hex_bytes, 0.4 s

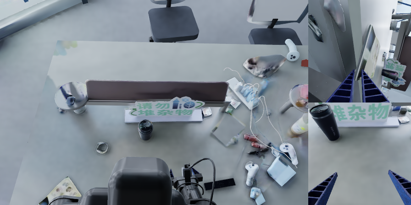R 168 1169 272, -13 55 82, 99 2 15, 103. L -498 1293 46, 12 47 87, 6 -88 47, 15. Camera 1301, 2 87 49, 100 -2 0

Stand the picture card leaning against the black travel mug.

8008008008008008000008058137F97FD80180AFFD
